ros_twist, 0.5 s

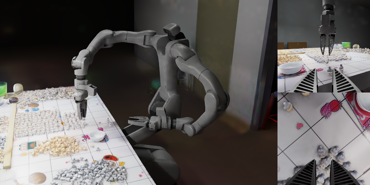R 290 -36 58, 5 4 -100, 61 79 6, 31. L 21 113 59, 89 -45 2, -45 -89 0, 32. Base. Camera 467 1606 805, -30 -89 -34, -95 31 0

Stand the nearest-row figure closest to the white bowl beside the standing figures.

right_twist: {linear: {x: -0.009, y: -0.001, z: 0.007}, angular: {x: -0.22, y: -0.11, z: 0.17}}
right_gripper: {position: 0.034}
left_twist: {linear: {x: 0.000, y: 0.000, z: 0.000}, angular: {x: 0.00, y: 0.00, z: 0.00}}
left_gripper: {position: 0.033}
cmd_vel: {linear: {x: 0.000, y: 0.000}, angular: {z: 0.000}}
